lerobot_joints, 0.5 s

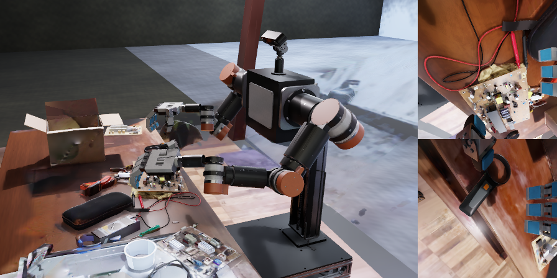R joints 128 -86 30 99 -54 -108 -116, 518 -432 108, 0 0 -100, -32 95 0, 82, tips -101 -51 144, -127 -151 145, -99 -168 142, -70 -181 139. L joints -131 -82 -73 61 -76 -35 -150, 662 140 130, -36 -35 -87, 93 -16 -32, 124, tips -103 41 146, -145 186 137, -116 205 135, -85 217 135. Torso joints 493. Base. Head 0 40. Camera 1058 1641 838, -34 -87 -34, -93 36 0
{"right_j1.pos": 127.9, "right_j2.pos": -86.0, "right_j3.pos": 29.8, "right_j4.pos": 99.2, "right_j5.pos": -54.0, "right_j6.pos": -108.4, "right_j7.pos": -115.9, "right_grip.pos": 57, "right_thumb_x.pos": -101.2, "right_thumb_y.pos": -51.4, "right_thumb_z.pos": 143.7, "right_index_x.pos": -126.6, "right_index_y.pos": -150.7, "right_index_z.pos": 145.0, "right_middle_x.pos": -99.3, "right_middle_y.pos": -168.0, "right_middle_z.pos": 142.2, "right_ring_x.pos": -69.5, "right_ring_y.pos": -181.1, "right_ring_z.pos": 139.3, "left_j1.pos": -131.3, "left_j2.pos": -81.6, "left_j3.pos": -72.9, "left_j4.pos": 61.2, "left_j5.pos": -75.5, "left_j6.pos": -35.4, "left_j7.pos": -150.0, "left_grip.pos": 86, "left_thumb_x.pos": -103.3, "left_thumb_y.pos": 41.1, "left_thumb_z.pos": 146.0, "left_index_x.pos": -144.9, "left_index_y.pos": 186.5, "left_index_z.pos": 137.0, "left_middle_x.pos": -116.3, "left_middle_y.pos": 204.5, "left_middle_z.pos": 135.4, "left_ring_x.pos": -84.6, "left_ring_y.pos": 216.9, "left_ring_z.pos": 134.8, "t1.pos": 493.3, "forward.pos": 0.0, "left.pos": 0.0, "turn_left.pos": 0.0, "pan.pos": 0.0, "tilt.pos": 40.0}

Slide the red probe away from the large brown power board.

{"right_j1.pos": 127.9, "right_j2.pos": -86.0, "right_j3.pos": 29.8, "right_j4.pos": 99.2, "right_j5.pos": -54.0, "right_j6.pos": -108.4, "right_j7.pos": -115.9, "right_grip.pos": 59, "right_thumb_x.pos": -101.3, "right_thumb_y.pos": -52.1, "right_thumb_z.pos": 143.4, "right_index_x.pos": -126.1, "right_index_y.pos": -150.1, "right_index_z.pos": 145.0, "right_middle_x.pos": -98.9, "right_middle_y.pos": -167.4, "right_middle_z.pos": 142.2, "right_ring_x.pos": -69.2, "right_ring_y.pos": -180.5, "right_ring_z.pos": 139.3, "left_j1.pos": -130.1, "left_j2.pos": -82.8, "left_j3.pos": -73.0, "left_j4.pos": 59.1, "left_j5.pos": -77.7, "left_j6.pos": -35.0, "left_j7.pos": -145.4, "left_grip.pos": 86, "left_thumb_x.pos": -103.4, "left_thumb_y.pos": 40.7, "left_thumb_z.pos": 146.1, "left_index_x.pos": -144.7, "left_index_y.pos": 186.1, "left_index_z.pos": 137.1, "left_middle_x.pos": -116.3, "left_middle_y.pos": 204.5, "left_middle_z.pos": 135.4, "left_ring_x.pos": -84.4, "left_ring_y.pos": 216.6, "left_ring_z.pos": 134.9, "t1.pos": 493.3, "forward.pos": 0.0, "left.pos": 0.0, "turn_left.pos": 0.0, "pan.pos": 0.0, "tilt.pos": 40.0}
